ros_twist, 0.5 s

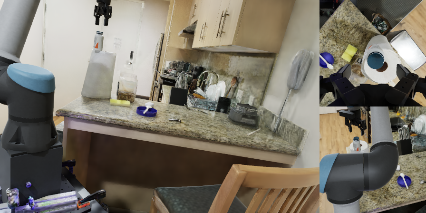R 473 449 427, 0 0 -100, 0 100 0, 84. Camera -202 -670 342, 73 63 -25, 68 -72 18

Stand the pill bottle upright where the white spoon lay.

twist: {linear: {x: -0.005, y: 0.004, z: -0.052}, angular: {x: 0.00, y: 0.00, z: 0.03}}
gripper: {position: 0.084}
